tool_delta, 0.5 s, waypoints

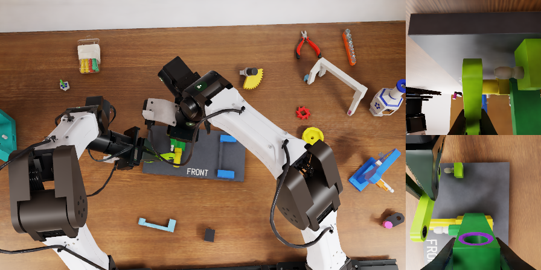R -61 781 315, -33 94 3, 10 0 100, 28. L -113 842 266, 77 63 -7, 10 -1 99, 9. Camera 906, 1 93 36, 100 -1 0

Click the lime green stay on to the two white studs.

R500500500501499501486 L500506501500500500491
